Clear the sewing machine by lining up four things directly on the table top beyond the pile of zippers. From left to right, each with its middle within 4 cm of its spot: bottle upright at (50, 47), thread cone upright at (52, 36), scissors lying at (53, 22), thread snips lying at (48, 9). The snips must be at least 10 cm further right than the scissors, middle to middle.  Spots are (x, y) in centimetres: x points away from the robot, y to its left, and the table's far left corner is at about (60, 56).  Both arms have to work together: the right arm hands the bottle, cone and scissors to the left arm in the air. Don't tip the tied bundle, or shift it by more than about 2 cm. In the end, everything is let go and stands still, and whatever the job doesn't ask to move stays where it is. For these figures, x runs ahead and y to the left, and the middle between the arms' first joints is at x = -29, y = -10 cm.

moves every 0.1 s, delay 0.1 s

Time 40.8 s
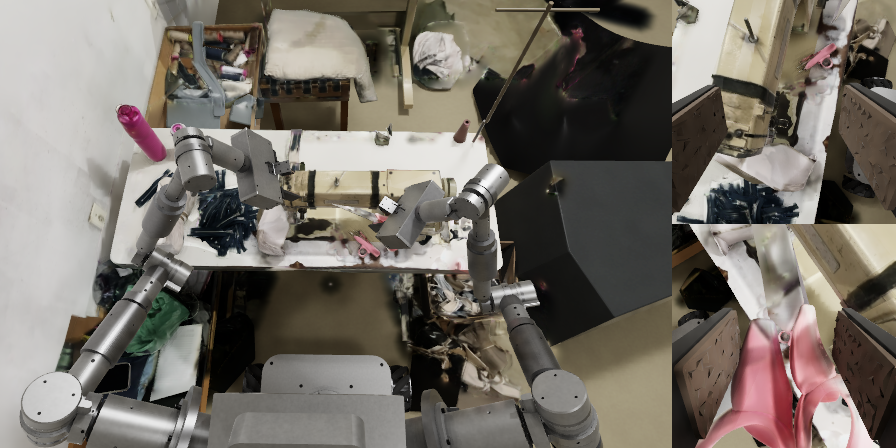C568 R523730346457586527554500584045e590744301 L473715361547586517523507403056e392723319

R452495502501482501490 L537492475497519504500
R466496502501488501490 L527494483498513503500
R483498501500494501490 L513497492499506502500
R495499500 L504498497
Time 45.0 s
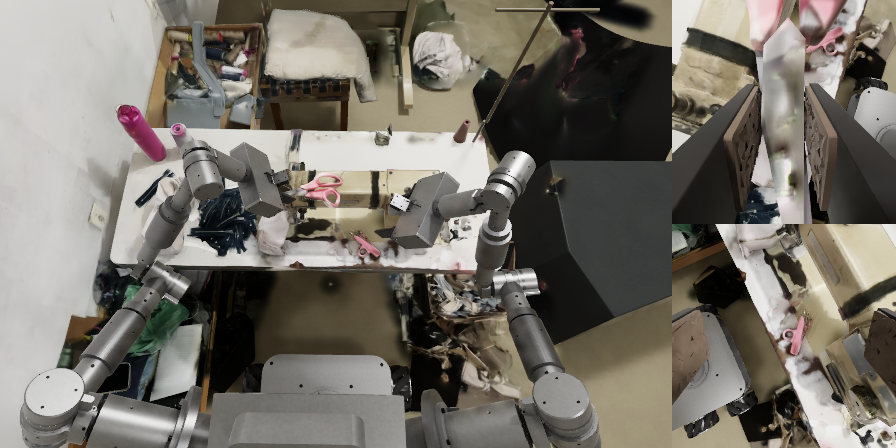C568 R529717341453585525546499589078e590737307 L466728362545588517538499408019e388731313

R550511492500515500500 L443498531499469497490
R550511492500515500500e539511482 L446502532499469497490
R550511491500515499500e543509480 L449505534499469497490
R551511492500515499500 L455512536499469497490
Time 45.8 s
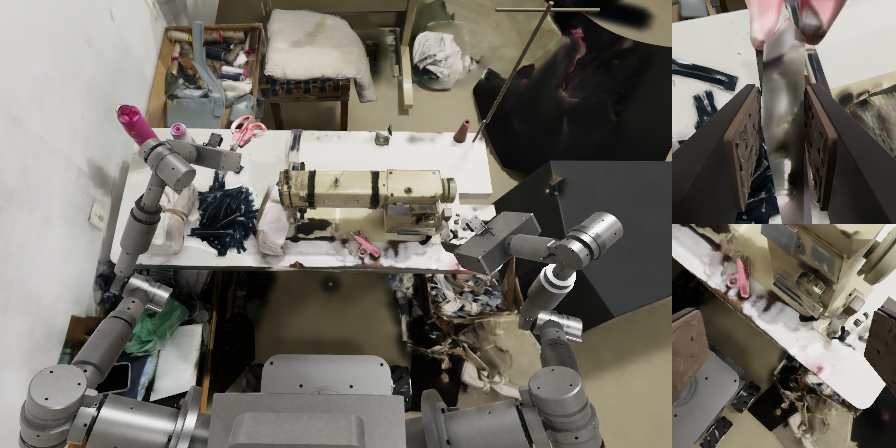C568 R571725334468585543580500560078e616747289 L427736393521585548597489477019e377738306

R531508494500509500500 L485541543498469497490
R516504497500505500500 L488543544498469497490
R505501499 L489543544499470497490
Re510496499 L491544544499472497490
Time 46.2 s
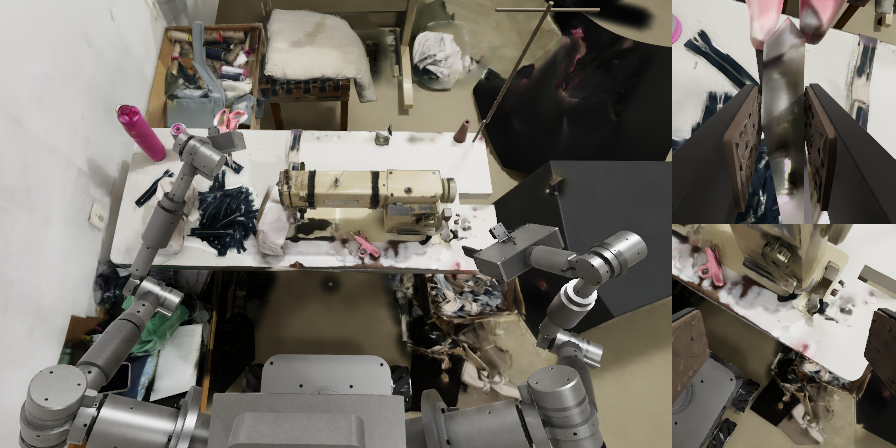C568 R582728332473585546586500551078e625749279 L420754411501586551596484524019e384739306

Re511495498 L491547544499473497490
L493550540499478498490
L496552537500484499490
L499551529500492499490
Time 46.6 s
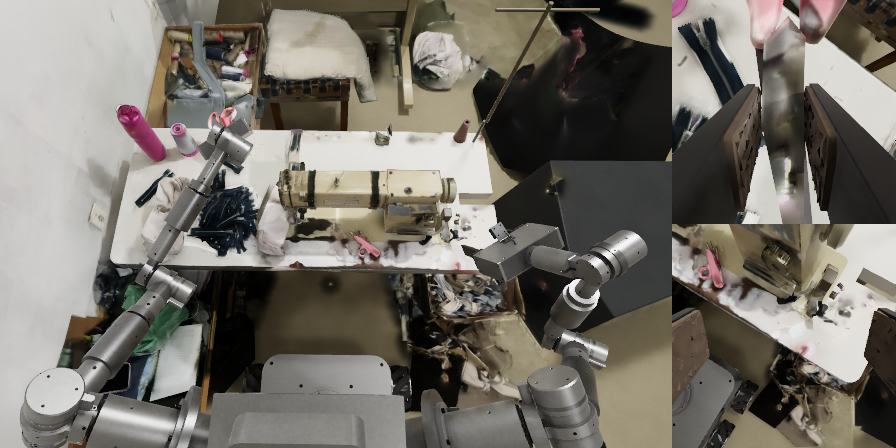C568 R582727332473584546586499551078e627748279 L416773427487587548582482554019e391734311

L502549523
Re509496499 L501537515
Re509495499 L501524508
L501518504
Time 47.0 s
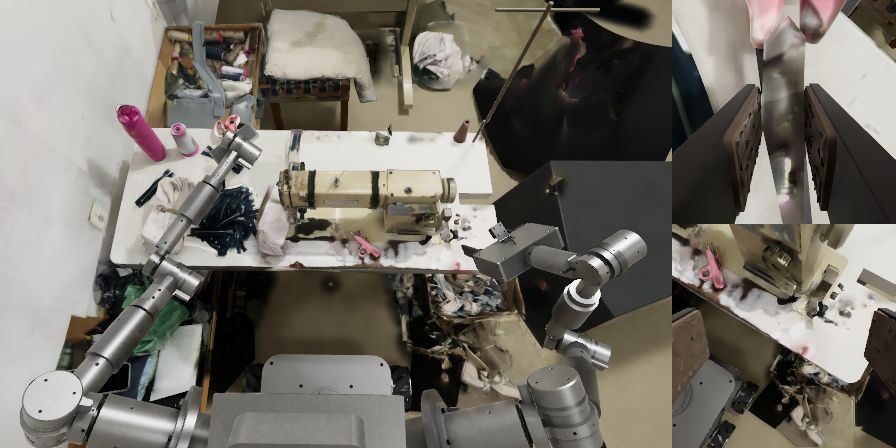C568 R582727332473584546586499551078e628747279 L415794436484587546578482560019e397729315

L501516501
L500508500
hold
hold
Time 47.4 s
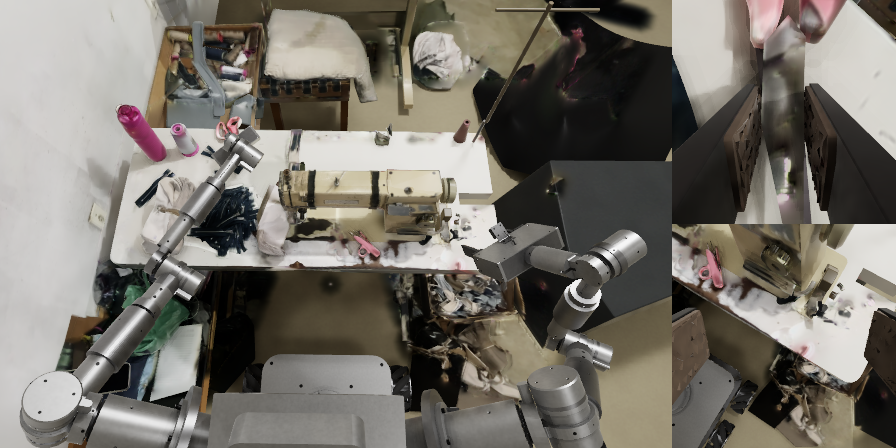C568 R582727332473584546586499551078e629747279 L416799437484587547578481560019e398728315

hold
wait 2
L500500500500499500518
L500501500500499500518
L500500500500500500511
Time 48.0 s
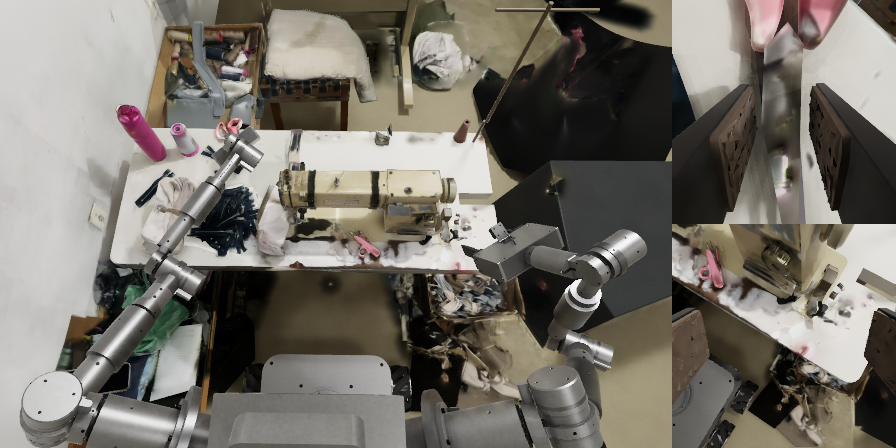C568 R582727332473584546586499551078e629747279 L416799437484587547577481560031e398728315

hold
hold
hold
L499485497
L499469494
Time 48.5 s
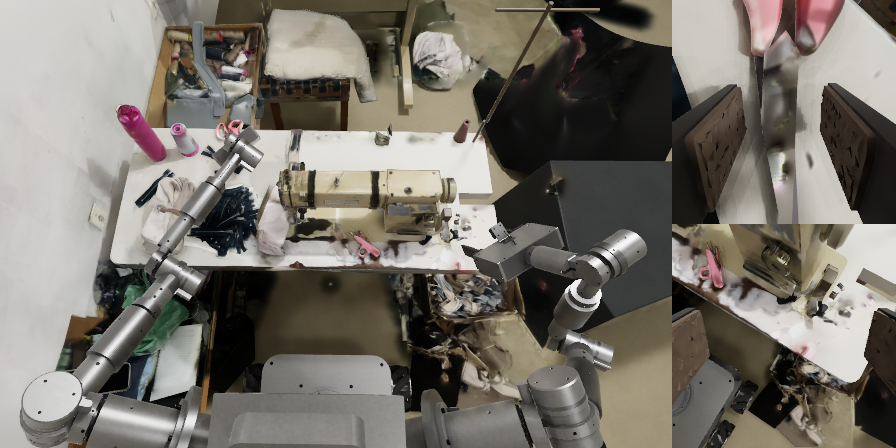C568 R582727332473584546586499551078e629747278 L416798437484587547577481561036e398728315

L499453485499500500540
L499442477498500500540
L499445466497499500522
L499450457497499500500
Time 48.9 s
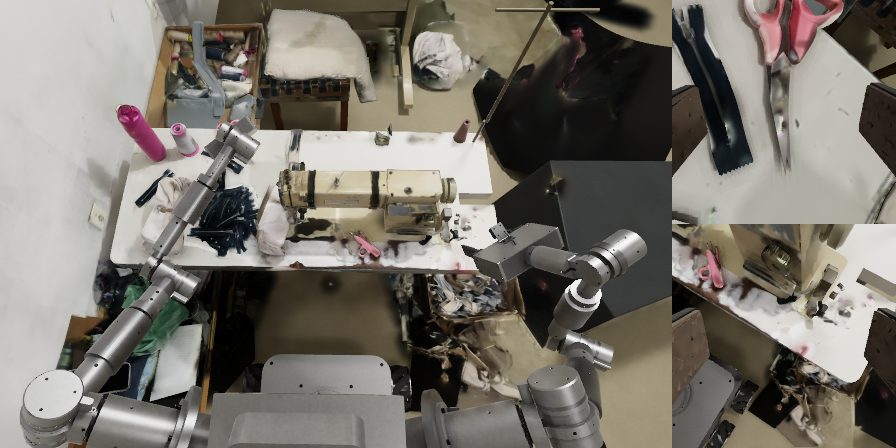C568 R582727332473584546586499551078e629747278 L417777429484588545577483561076e395732313

L500466445496500499500
L501478437496500499500
L501491431496499500500
L502497430497499500500
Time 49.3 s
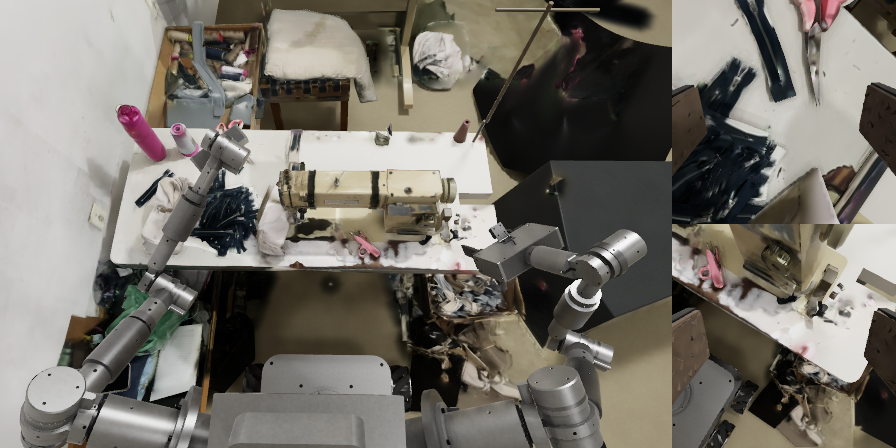C568 R582727332473584546586499551078e629747278 L416762406485590541577485562077e392740306

L502501430496500500500
L502500430496500500500
L503500430497500499500
L503500430497500499500e510523463
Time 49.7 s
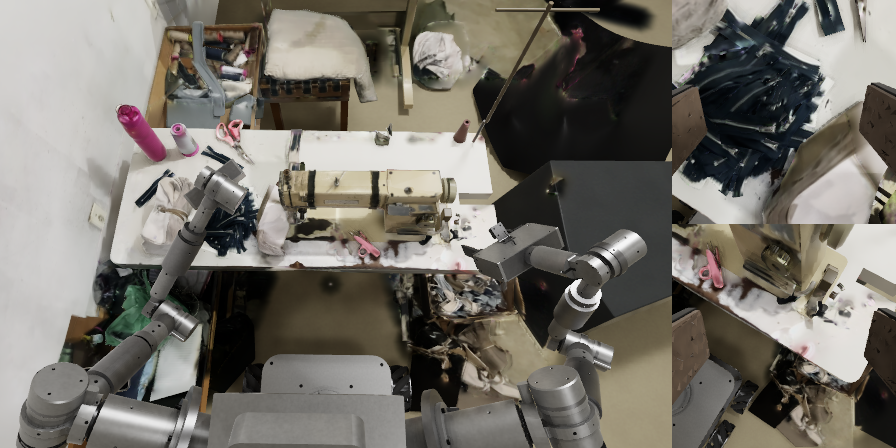C568 R582727332473584546586499551078e629747278 L418761377485592537577488563077e392751292

L502500432496499500500e511519465
L503500435496499500500
L502500451
L502500466
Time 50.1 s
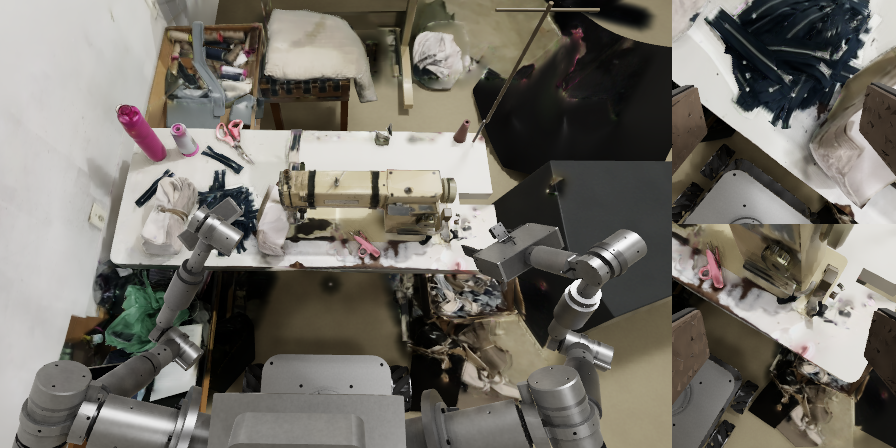C568 R582727332473584546586499551078e629747278 L419760350485593532576490564077e395758280

L501501484
L500501496
hold
hold
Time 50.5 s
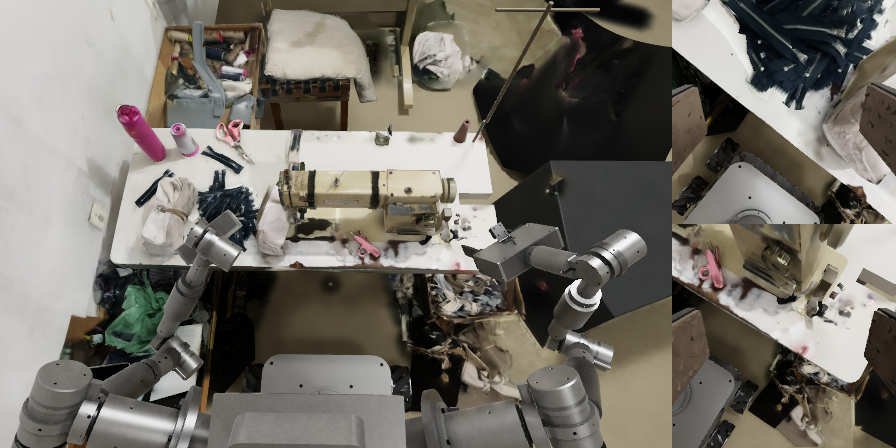C568 R582727332473584546586499551078e629747278 L419760344485594532576490564077e396759276

L504500501500501500500e501499502
L517499505500504499500e503497507
L535499510501507498500e506494513
L552498513502510498500e508490519
L566499512501513498500e511487524
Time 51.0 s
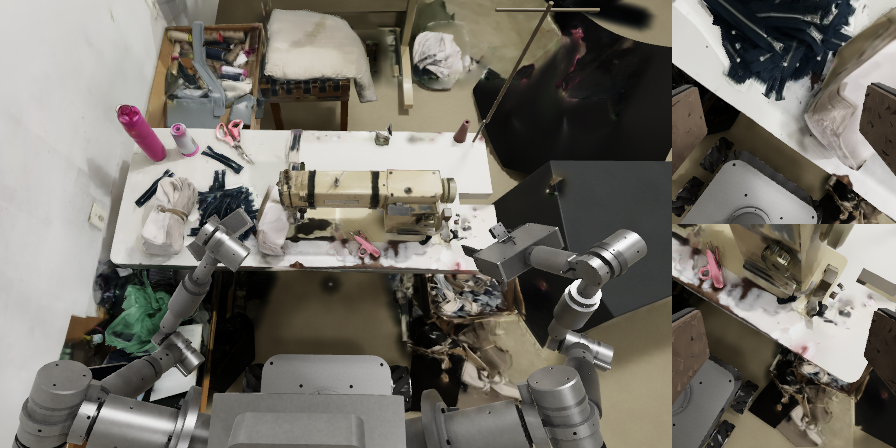C568 R582727332473584546586499551078e629747278 L429760346489594533580489559077e398757279

L578501509501515498500e514483527
L586503503500516498500e517479530
L588507495499516498500e519475532
L587511489497514499500e521471533
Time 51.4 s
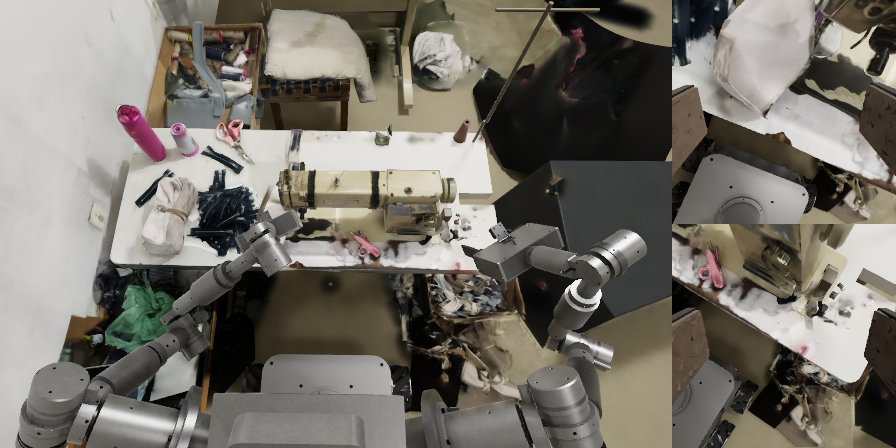C568 R582727332473584546586499551078e629747278 L458761349498594535589486543077e403752289

L580516483496512501500e523467532
L571520480495509502500e524464531
L560524480494505503500e525461528
L549526483494501504500e525459525
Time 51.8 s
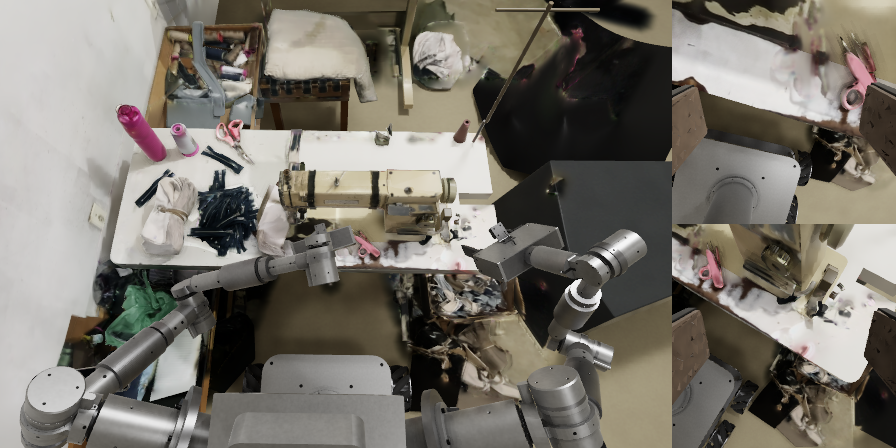C568 R582727332473584546586499551078e629747278 L492769342504596528595488528077e412739302

L538525488495496504500e525458522
L528522495496492503500e524458518
L520518503496489503500e523459514
L515513510498487502500e523460511
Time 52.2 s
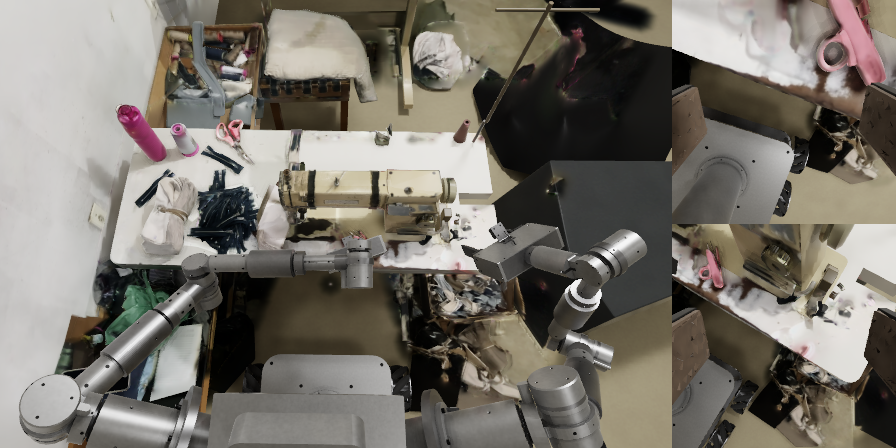C568 R582727332473584546586499551078e629747278 L510781336497598519593496536077e423720311

L513507516500485501500e521461508
L510502521500484500500e519464505
L510496523501485498500e516469503
L509493523502486497500e513473502
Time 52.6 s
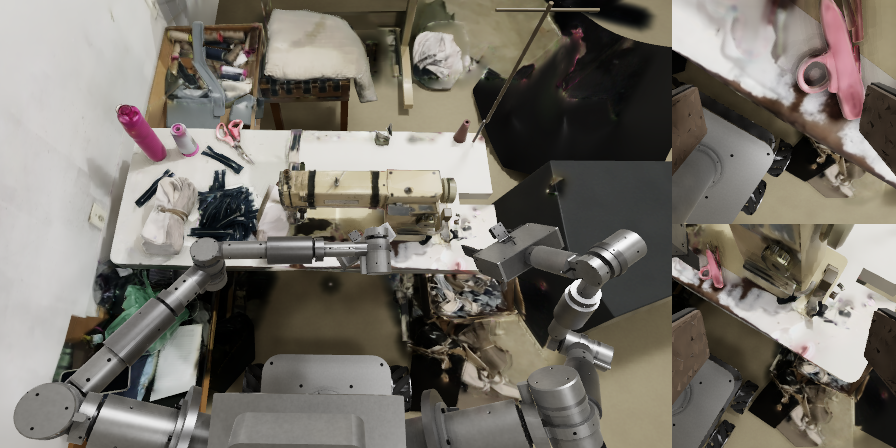C568 R582727332473584546586499551078e629747278 L515785343492598516583498556077e431705314

L508492520502488497500e511478500
L506492516502491498500e508484500
L503495509501495499500e505491500
L501498503e501497500
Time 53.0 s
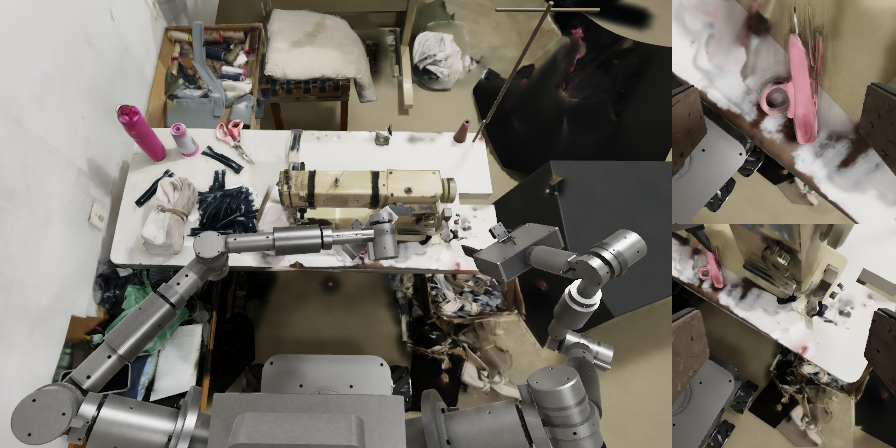C568 R582727332473584546586499551078e629747278 L517782350493598517572493569077e435697315

hold
hold
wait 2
L503511501500500500493
L504522502500499501493
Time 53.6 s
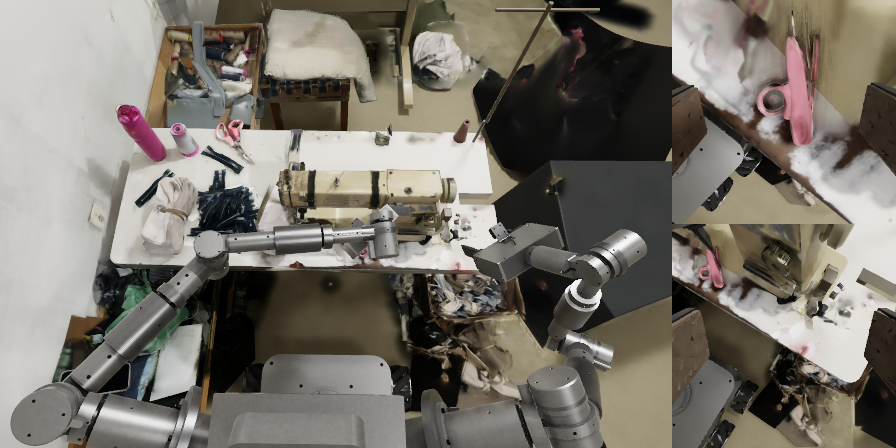C568 R582727332473584546586499551078e629747278 L517782351493598517572493569075e436697314

L505527501
L505528499499499501500
L503524499
L502519499
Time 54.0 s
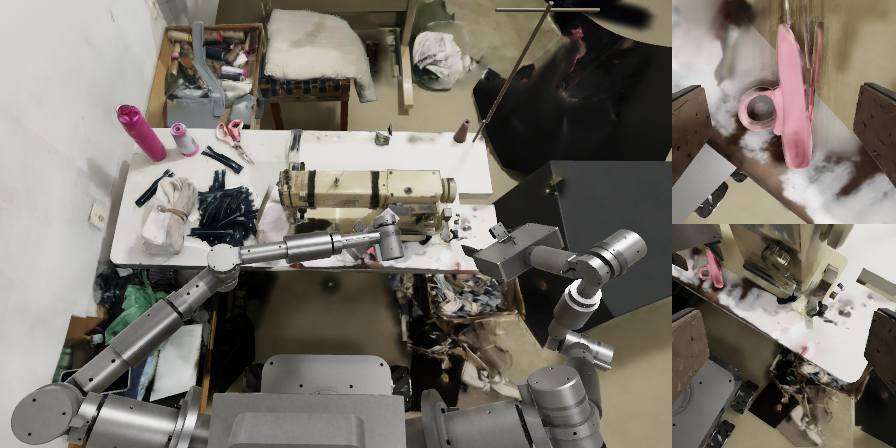C568 R582727332473584546586499551078e629747278 L519793352491598517570494571070e442701309

L501516499
L500516499
L500509499
L500503499
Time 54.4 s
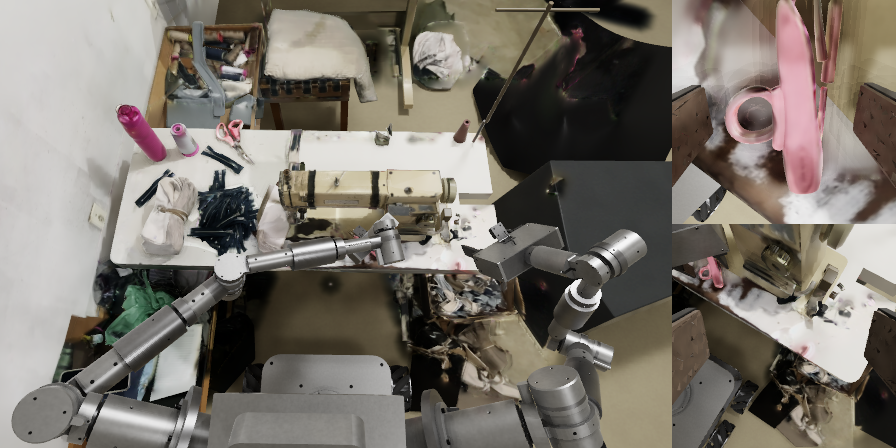C568 R582727332473584546586499551078e629747278 L519799352491598516570495571070e444704306

hold
hold
L500500500500500500460
L500500500500500500460
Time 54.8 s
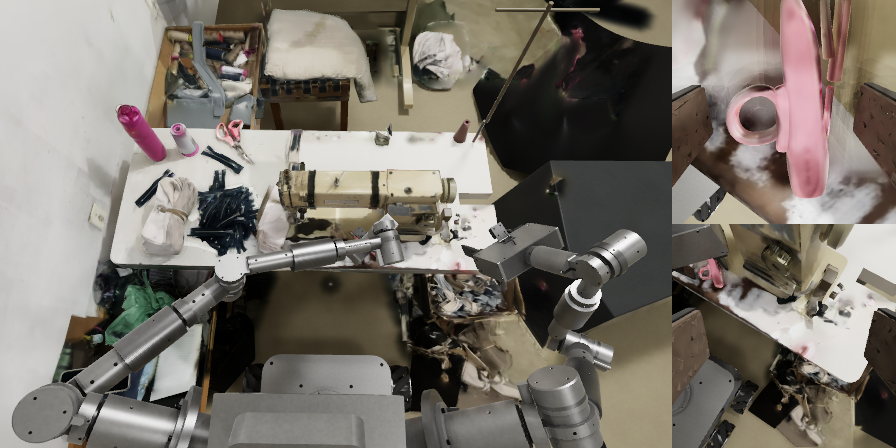C568 R582727332473584546586499551078e629747278 L519800351491598516570495571061e444705305

L500500500500500500460
L500500500500500500460
L500500500500500500460
L500500500500500500460
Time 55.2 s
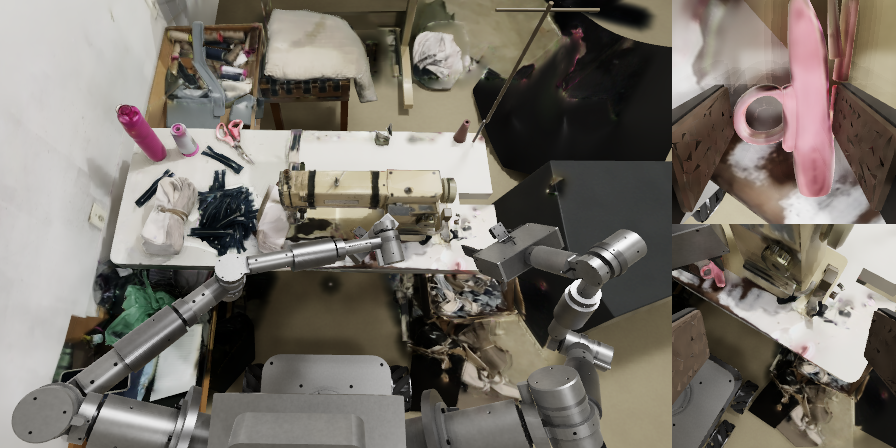C568 R582727332473584546586499551078e629747278 L520799352491598516570494571049e444704306

L496488492501501500490
L492476484502502500490
L487468482503502500490
L484465482503502499490
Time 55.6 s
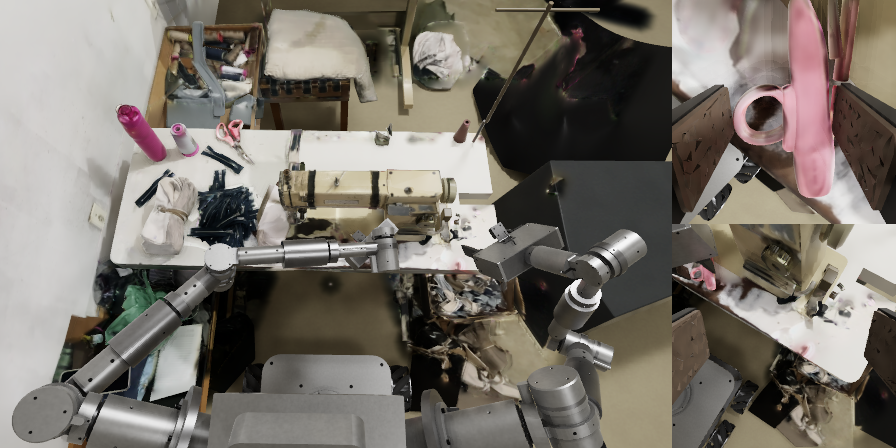C568 R582727332473584546586499551078e629747278 L518794346492598518572493569049e437702312

L471469484503504500490
L458475490503504501490
L444482496503504501490
L435487499502505501490
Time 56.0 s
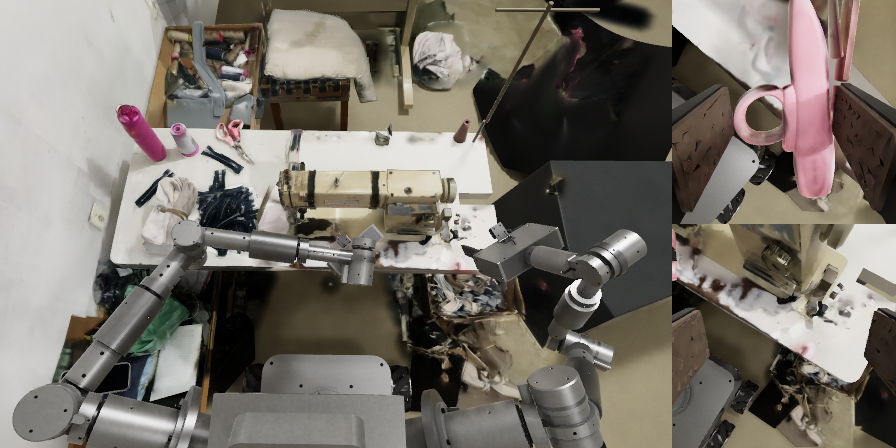C568 R582727332473584546586499551078e629747278 L504781340493597523576491564049e420697322

L431489501502505502490
L431489501502505502490
L432489500502505502490
L432489500502505502490
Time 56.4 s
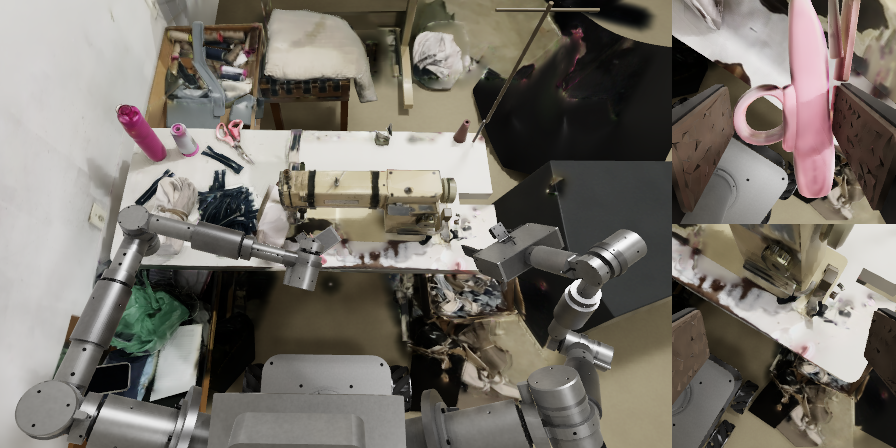C568 R582727332473584546586499551078e629747278 L477776339492596526581491558049e393695328

L432489500502505502490
L431489500502505502490
L432489505502506502490
L433490510502507502490
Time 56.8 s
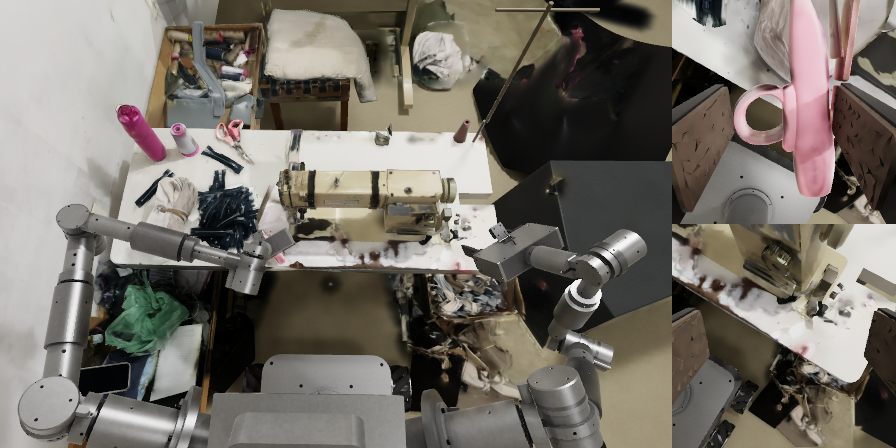C568 R582727332473584546586499551078e629747278 L448772339492595530587492549049e365691325

L442492528502510502490
L450494542502512502490
L471498556501511501490
L490502564500511501490
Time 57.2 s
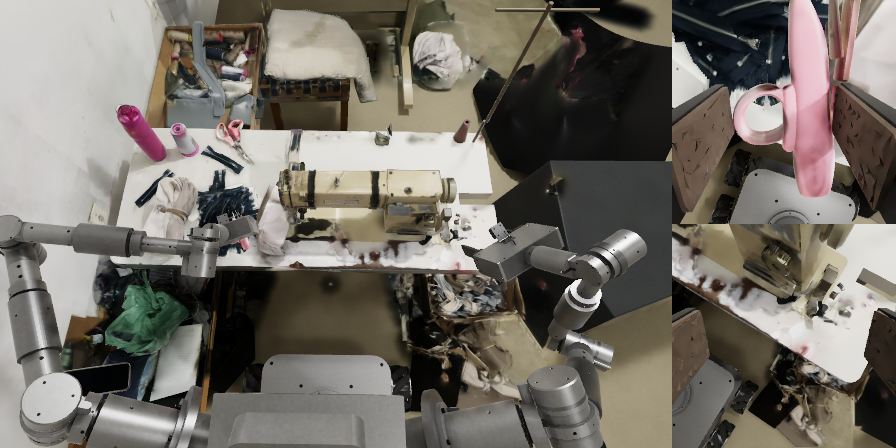C568 R582727332473584546586499551078e629747278 L426769352495594533594494534048e343684317

L506504566500511500490
L514505565500511500490
L518506564500511500490
L519506564499511501490
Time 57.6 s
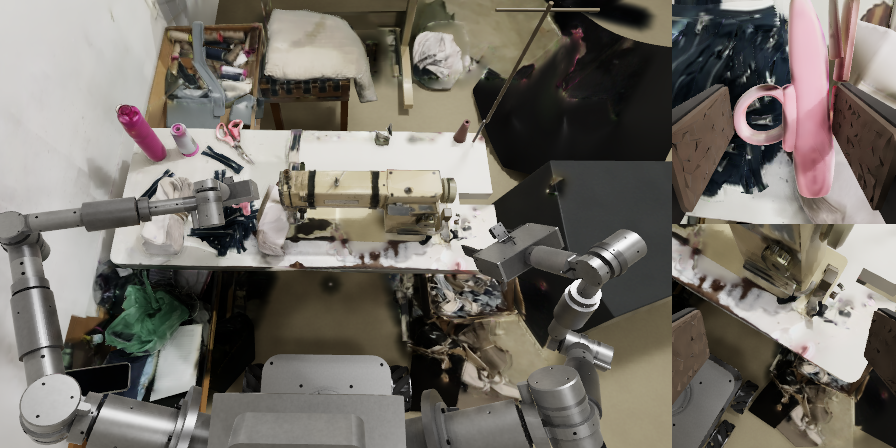C568 R582727332473584546586499551078e629747278 L428771380500594533598494517048e347683319

L519508564499511501490
L520509563500510500490
L521520558500508500490
L523529554500507500490
